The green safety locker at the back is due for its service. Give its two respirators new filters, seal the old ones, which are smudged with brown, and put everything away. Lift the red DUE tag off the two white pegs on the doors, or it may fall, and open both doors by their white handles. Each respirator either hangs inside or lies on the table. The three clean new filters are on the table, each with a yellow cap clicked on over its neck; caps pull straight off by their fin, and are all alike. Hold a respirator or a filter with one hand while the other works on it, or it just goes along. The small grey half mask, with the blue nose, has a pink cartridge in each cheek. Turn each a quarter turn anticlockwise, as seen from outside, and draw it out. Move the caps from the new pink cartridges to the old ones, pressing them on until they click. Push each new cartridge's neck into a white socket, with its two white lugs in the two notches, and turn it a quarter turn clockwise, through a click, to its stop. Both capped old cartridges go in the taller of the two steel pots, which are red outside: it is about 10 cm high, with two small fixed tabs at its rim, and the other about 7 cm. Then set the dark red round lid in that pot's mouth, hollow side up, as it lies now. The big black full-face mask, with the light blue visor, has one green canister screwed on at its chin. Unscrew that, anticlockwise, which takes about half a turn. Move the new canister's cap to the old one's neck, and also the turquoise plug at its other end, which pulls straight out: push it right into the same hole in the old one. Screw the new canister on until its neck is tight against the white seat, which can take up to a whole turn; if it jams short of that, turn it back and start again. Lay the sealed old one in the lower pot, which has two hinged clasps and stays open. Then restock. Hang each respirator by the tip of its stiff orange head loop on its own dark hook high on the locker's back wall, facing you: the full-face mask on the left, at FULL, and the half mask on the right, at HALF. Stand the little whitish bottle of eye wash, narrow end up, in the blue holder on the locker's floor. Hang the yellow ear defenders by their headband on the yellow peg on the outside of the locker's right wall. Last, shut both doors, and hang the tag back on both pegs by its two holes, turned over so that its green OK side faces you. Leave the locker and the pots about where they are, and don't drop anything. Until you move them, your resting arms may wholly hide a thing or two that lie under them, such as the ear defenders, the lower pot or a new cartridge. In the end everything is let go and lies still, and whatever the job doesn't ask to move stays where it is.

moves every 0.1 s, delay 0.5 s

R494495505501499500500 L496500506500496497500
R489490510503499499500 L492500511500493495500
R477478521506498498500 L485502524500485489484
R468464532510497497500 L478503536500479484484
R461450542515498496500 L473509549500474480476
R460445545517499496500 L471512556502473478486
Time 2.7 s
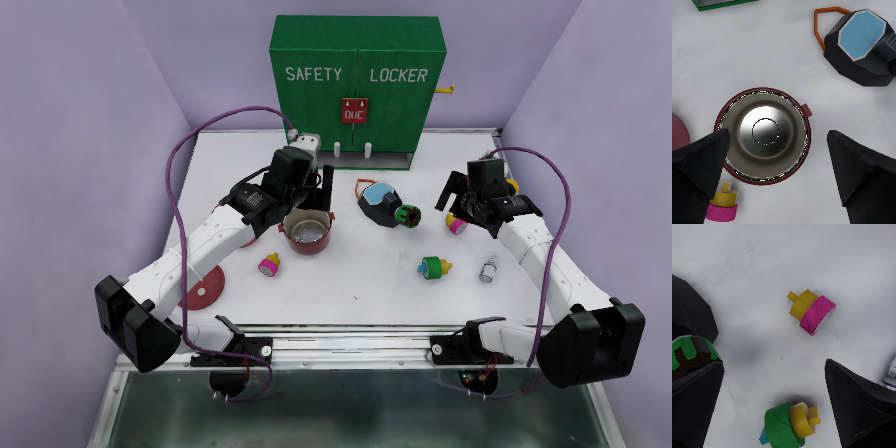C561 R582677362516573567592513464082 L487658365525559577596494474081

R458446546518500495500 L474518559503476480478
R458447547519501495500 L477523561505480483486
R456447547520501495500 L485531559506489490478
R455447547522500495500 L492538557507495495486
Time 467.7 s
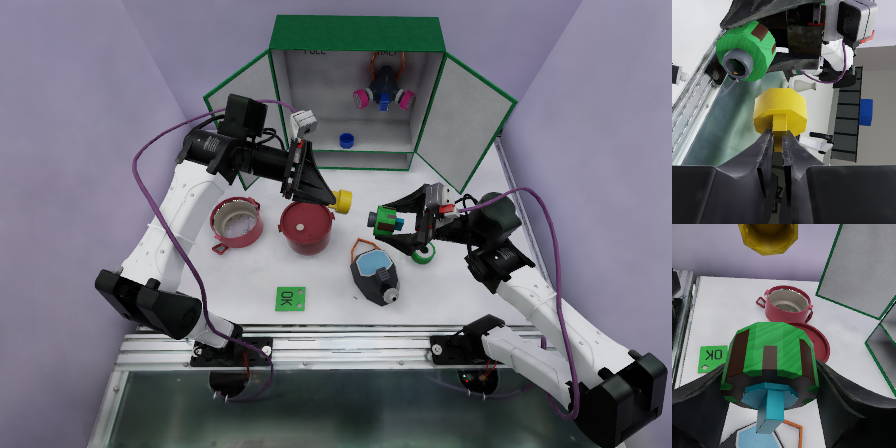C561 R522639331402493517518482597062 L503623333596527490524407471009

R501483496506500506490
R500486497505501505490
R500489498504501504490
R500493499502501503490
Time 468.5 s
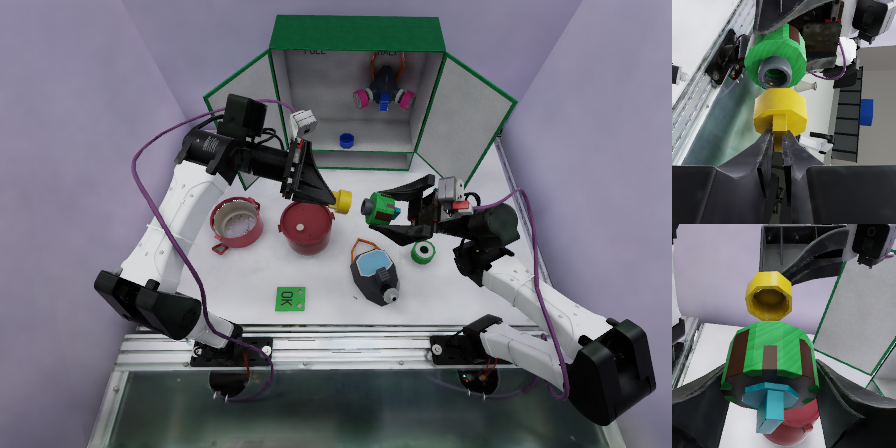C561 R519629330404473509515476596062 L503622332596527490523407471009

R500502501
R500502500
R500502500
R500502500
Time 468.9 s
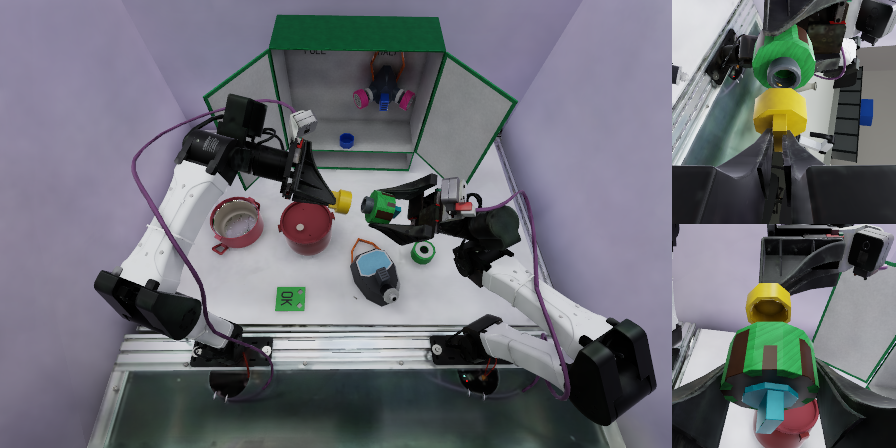C561 R519627330405470508517474595062 L503622332596527490523407471009

R500502500
R500502501
R500502501
R500502501
R500502500
R500502500
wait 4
L502500500
L504501501
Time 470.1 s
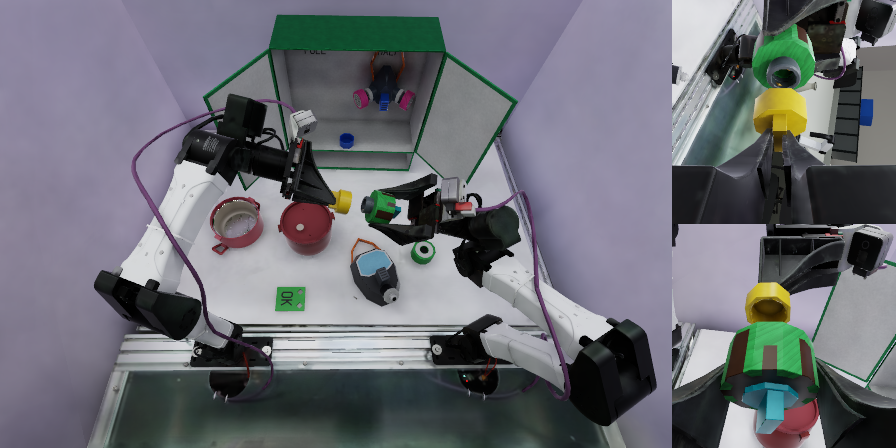C561 R519627330405470509517475595062 L503622332596527490523407471009

L507501502
L510502503
L511503504
L511504505
L511506506
L509507506
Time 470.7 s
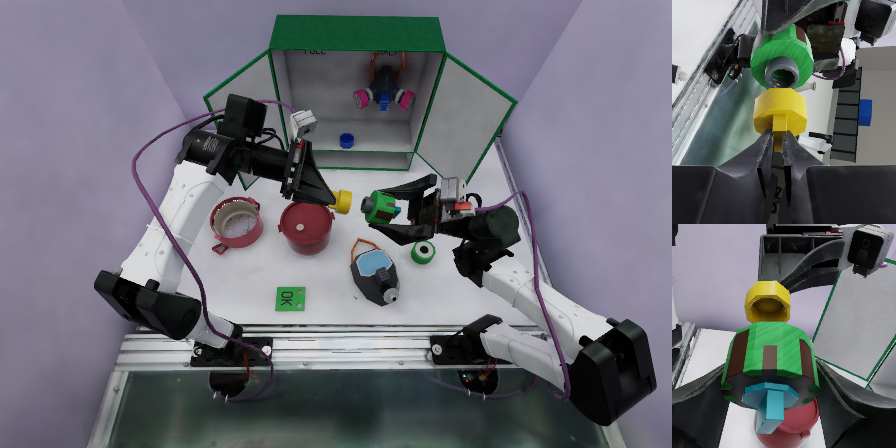C561 R519627330405470509517475595062 L503622332596527490524407472009

L508507506
L506507506
L505507505
L504507505
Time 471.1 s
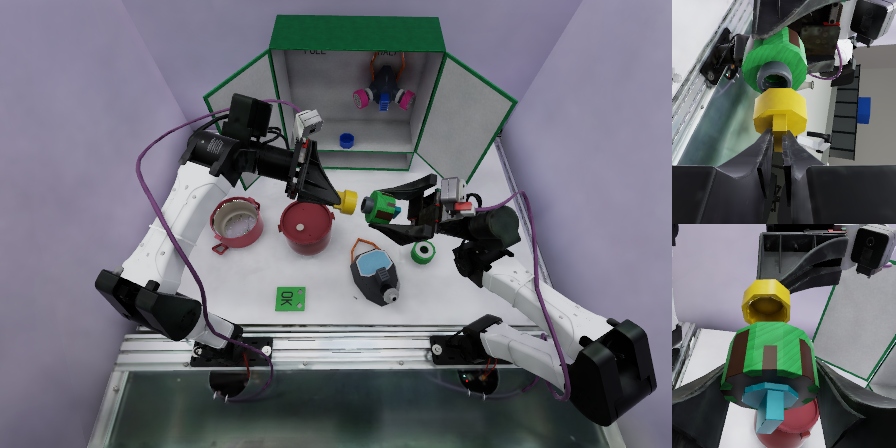C561 R519627330405470509517475595062 L506621332596526489523407472009

L503506504
L503506504
L503506504
L502505503
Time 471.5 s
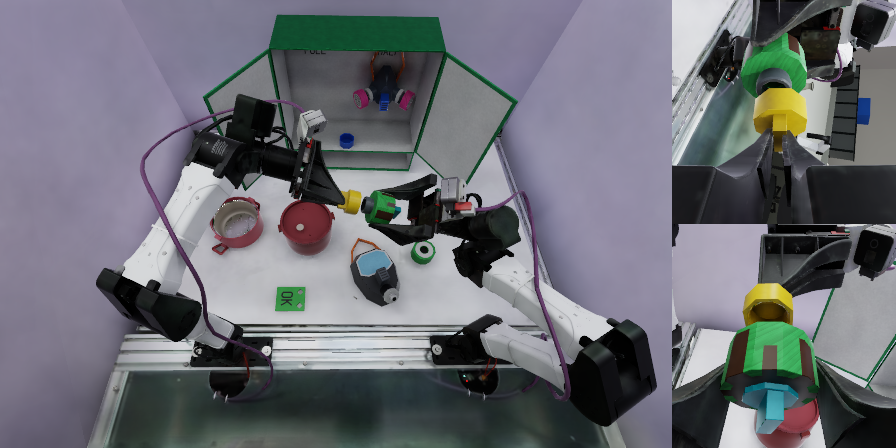C561 R519627330405470509517475595062 L508622332596526489523407472009

L501503502
L501501502
hold
hold
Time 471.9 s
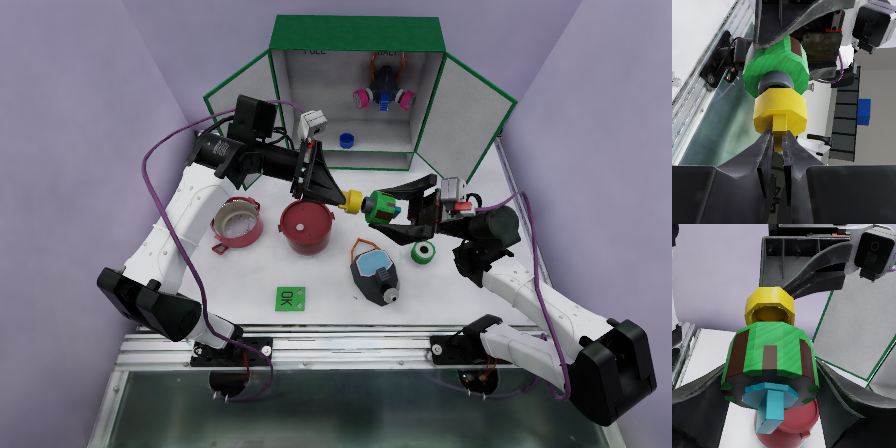C561 R519627330405470509517475595062 L508622332596527490523407472009

hold
hold
hold
L501500499
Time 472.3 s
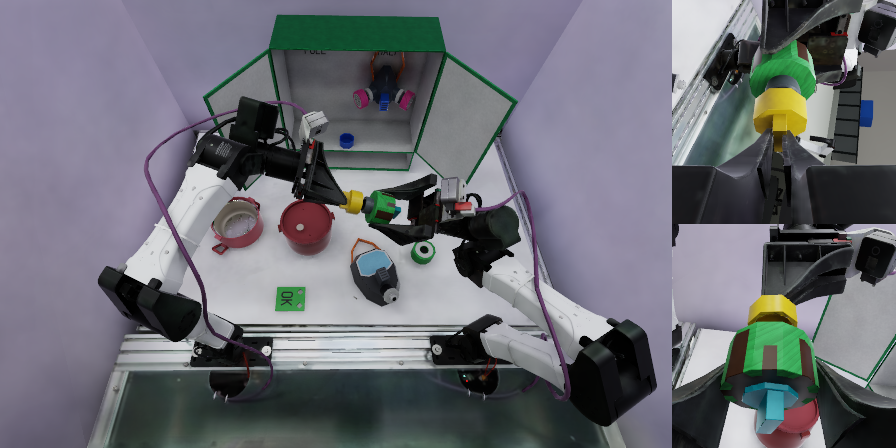C561 R519627330405470509517475595062 L509624333596527490524407471009

L502500499
L503500499
L503500499
L503501500
L503501500
L503502500
L503502500
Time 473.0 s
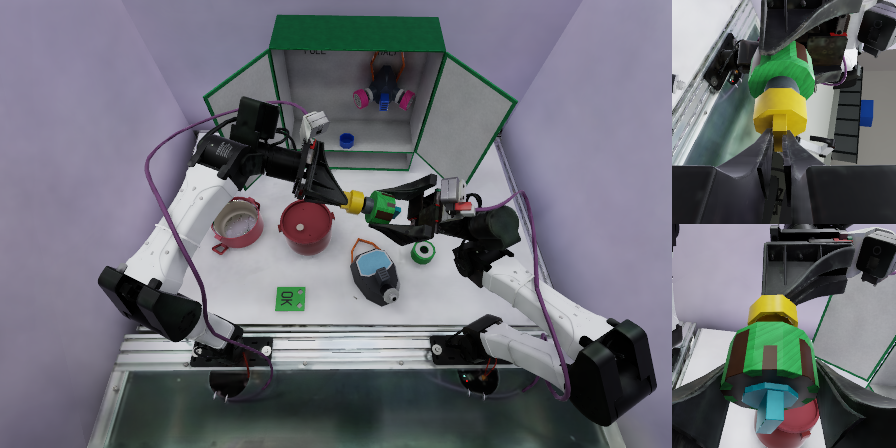C561 R519627330405470509517475595062 L509624333596527490523407471009

L503502500
L503501500
L504502500
L506502500
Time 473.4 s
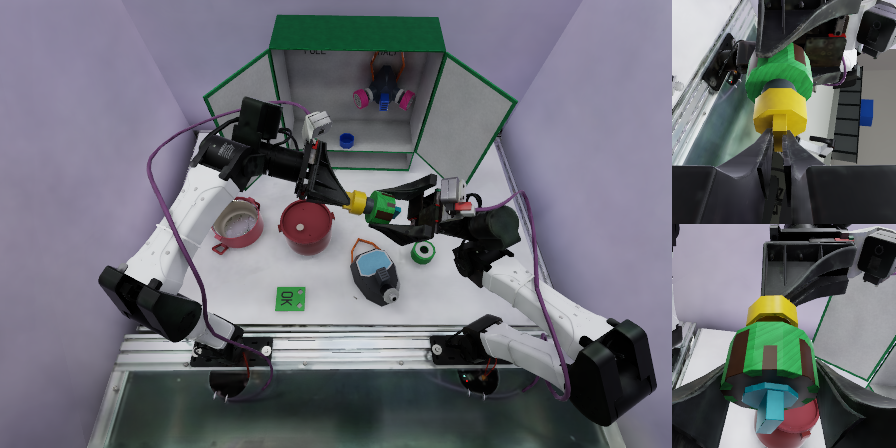C561 R519627330405470509517475595062 L510623333596527490523407471009

L509503500
L509503500
L511504500
L511504500
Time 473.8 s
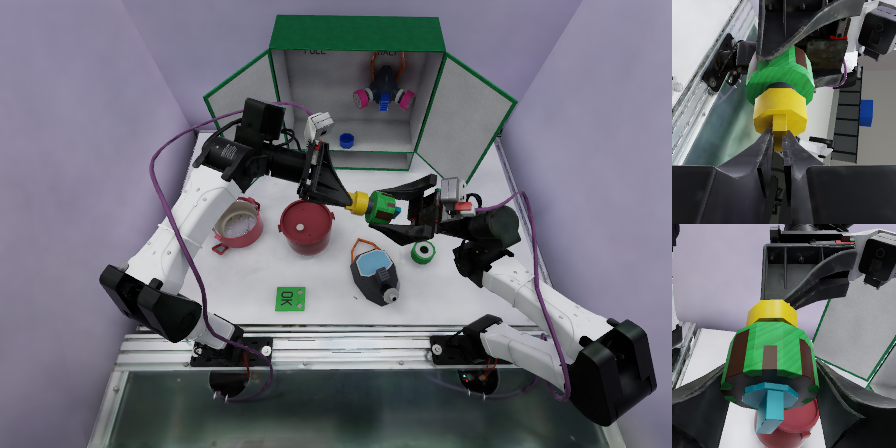C561 R519627330405470509517475595062 L511624333596527490523407472009

L509504500
L509503500
L508503500
R499500502 L508503500
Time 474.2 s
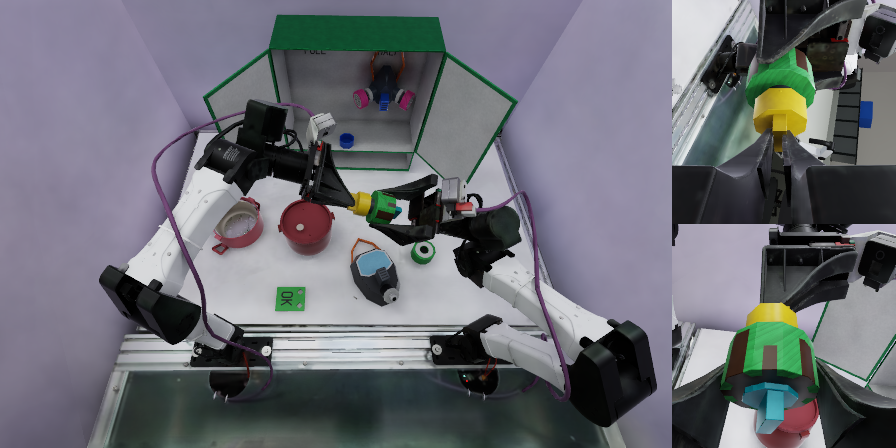C561 R519627330405470509517475595062 L512624332596527490524407472009

R499500502 L508502500
L508502500
R499500502 L507502501
L508502500
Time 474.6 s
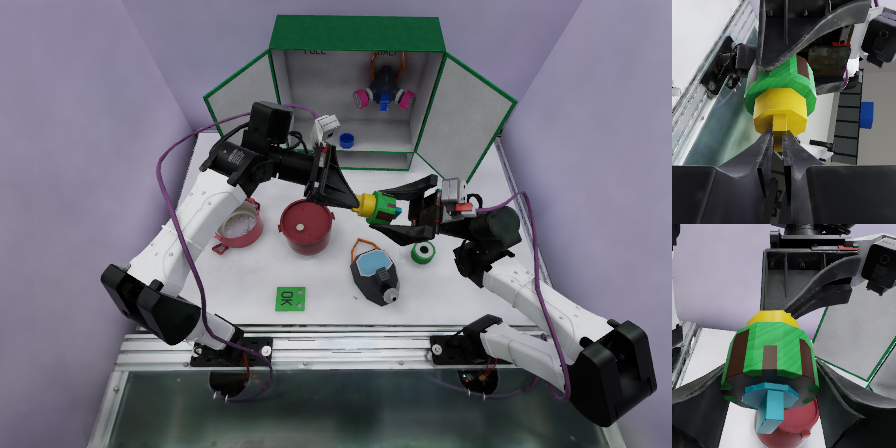C561 R519627329405470508516474595062 L514625332596528491524407472009

L508502500
L507502500
L507502500
L505502501
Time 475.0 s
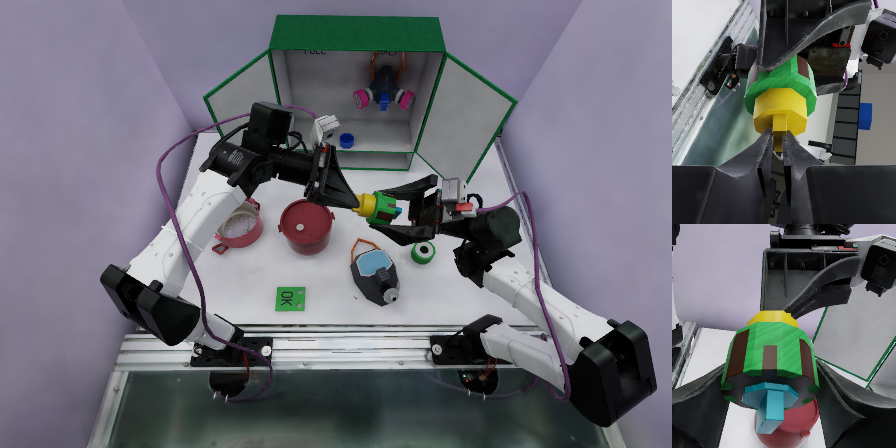C561 R519627329405471508516474595062 L514625332596528491524407473009

L502501502502500500491
L500501503
L498500502
L498500502502500500540
L499500502501500500540
L499500502501501500540
R501497500 L499500502501501500516
R501497499 L499500502501501500512
R501497499 L499500502501500500506
R501497499
R501497500
R501497500
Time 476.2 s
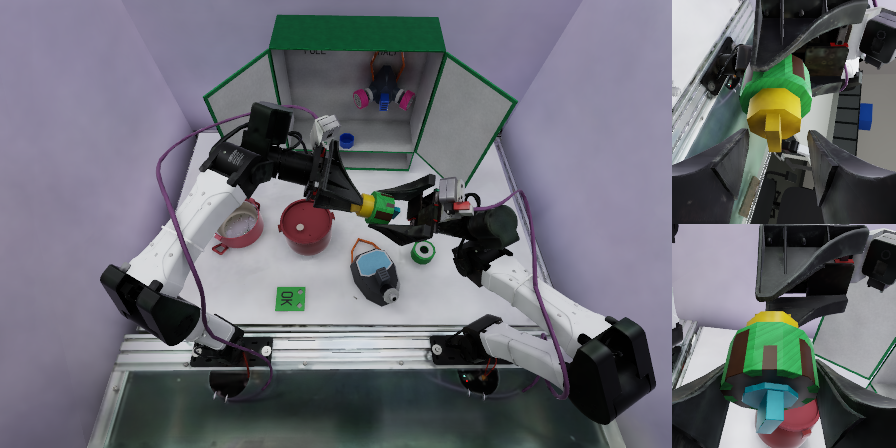C561 R519628330405471508516475596062 L514625332596528491524407472052

R501498500 L501500500501497499500
L502501499502494498500
L502501500504485495500
L501498501506477492500
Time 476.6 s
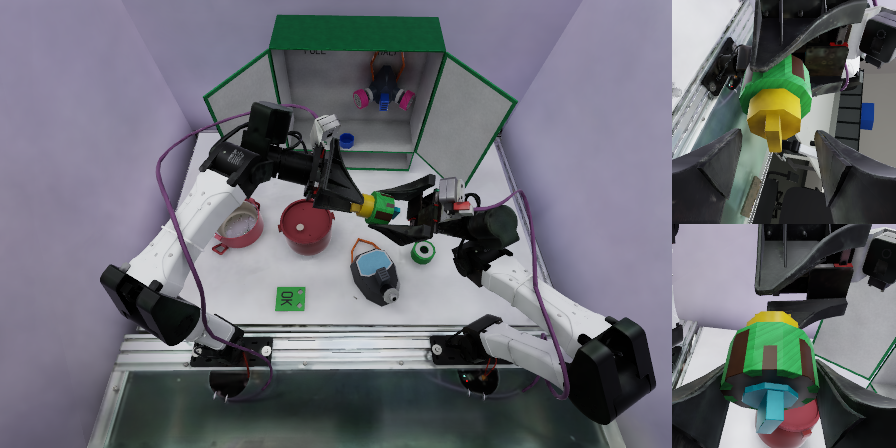C561 R519628330405471508516475595062 L514625332596528491524407471061

L503491502510470489500
L504484507513466486500
L505483513513463485500
L504485519511460484500
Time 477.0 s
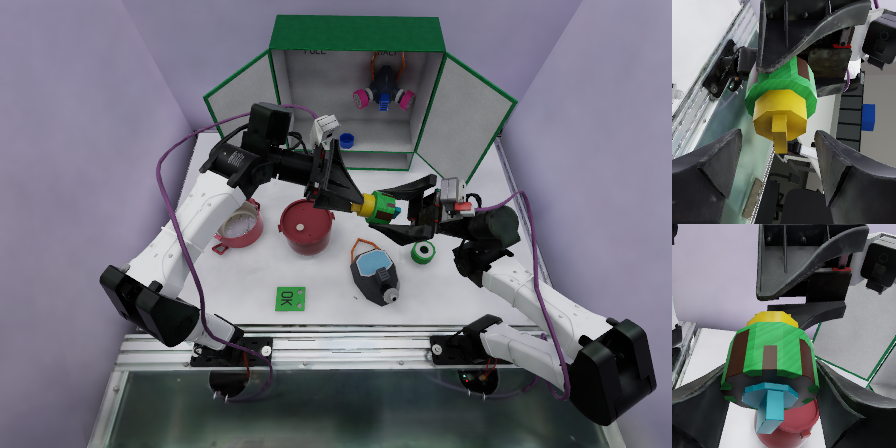C561 R519627330405470509517475595062 L514626333596528493525407472061

L503486522510458483500
L500486522510457482500
L496485523511456482500
L492483524511455481500
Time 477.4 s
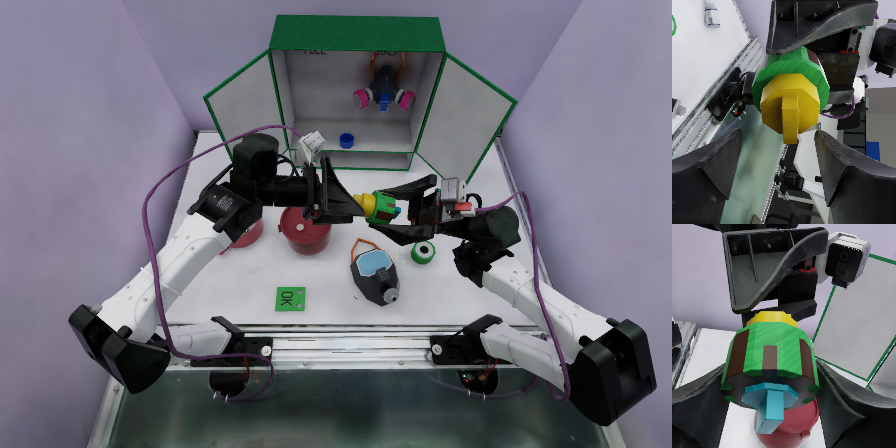C561 R519627330405470509517475595062 L514628329596522516526408471061

L489482525511454480500
L486482525510453480500
L482482523510452479500
L480484522511452480500
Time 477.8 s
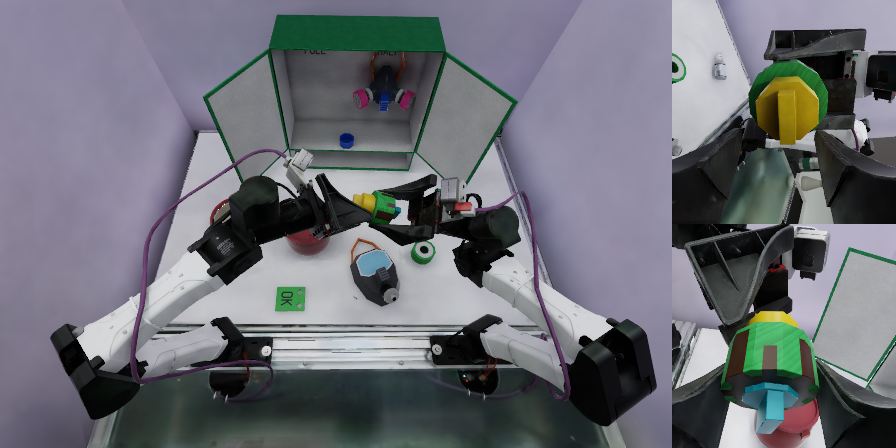C561 R519627330405470509517475595062 L517629328589511545527409469061

L478488520510454481500
L475488518509456481500
R499501498 L473488515507463483500
R498502495501497498490 L471489511505469484500
